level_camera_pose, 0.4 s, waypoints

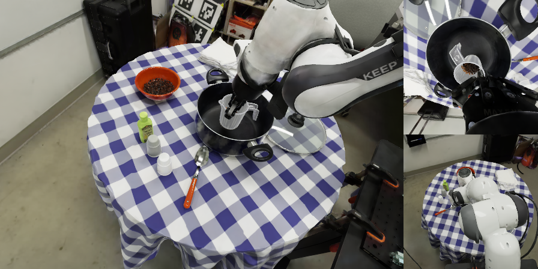R 133 451 412, -11 98 14, -49 7 -87, 4. Camera 573, 9 80 59, 99 -11 0
R533613353489598514451507413004

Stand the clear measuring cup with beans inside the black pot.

R532613354489598514451507413000
